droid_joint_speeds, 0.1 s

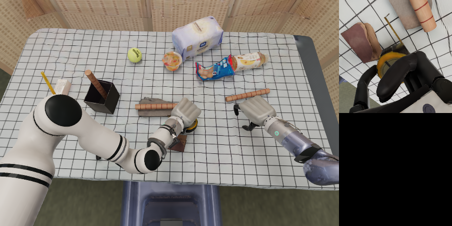R joints 40 -66 -1 -100 -61 48 -16, 369 -261 86, -10 25 -96, 93 37 0, 44, tips -9 87 125, -20 125 145, -22 77 84, -37 81 73, -51 82 59. L joints -85 -103 -11 -92 9 60 61, 359 -64 71, -15 -21 -97, 84 -54 -1, 71, tips -1 77 137, 14 140 149, 16 79 82, 31 83 70, 47 86 60. Camera 142 7 739, 36 1 -93, 1 -100 -1

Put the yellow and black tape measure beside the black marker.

[0.00, 0.00, 0.00, 0.00, 0.00, 0.00, 0.00, 0.51, 0.000, 0.000, 0.000, 0.000, 0.000, 0.000, 0.000, 0.000, 0.000, 0.000, 0.000, 0.000, 0.000, 0.000, 0.000, 0.41, 0.20, 0.24, -0.51, 0.31, 0.37, -0.15, 0.74, 0.000, 0.000, 0.000, 0.000, 0.000, 0.000, 0.000, 0.000, 0.000, 0.000, 0.000, 0.000, 0.000, 0.000, 0.000]
